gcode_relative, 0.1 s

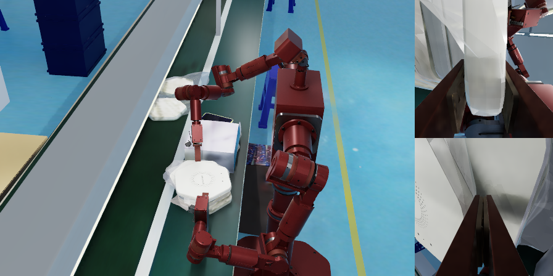R 378 10 125, -12 57 -81, 17 -80 -58, 0. L 314 240 117, 3 -100 0, 1 0 100, 20. Camera 122 1552 1300, 11 -82 -56, -99 -14 0

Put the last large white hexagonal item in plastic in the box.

T1 G91 G1 X1.6 Y-4.1 Z3.3
T2 G91 G1 X-0.5 Y-0.5 Z3.8 A0.0 B0.0 C0.0 S0.0
